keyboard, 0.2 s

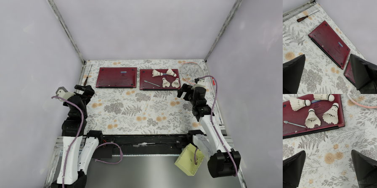R 279 799 479, -5 43 90, 96 27 -7, 87. L -337 668 406, -37 22 90, 66 -61 43, 87. Camera 982, -2 86 50, 100 2 0

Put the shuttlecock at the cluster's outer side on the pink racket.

R> a18 f17 w35 k1 q6 l8
